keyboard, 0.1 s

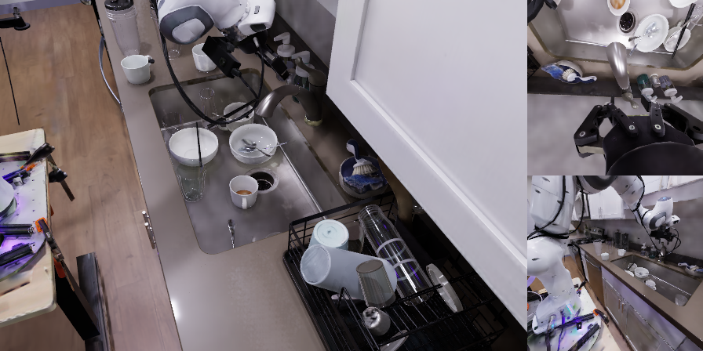R 38 564 926, 50 82 29, -50 0 87, 62. Camera 805, 0 72 70, 100 0 0

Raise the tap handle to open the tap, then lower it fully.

> d3 r2 w10 i1 e2 l2 x1
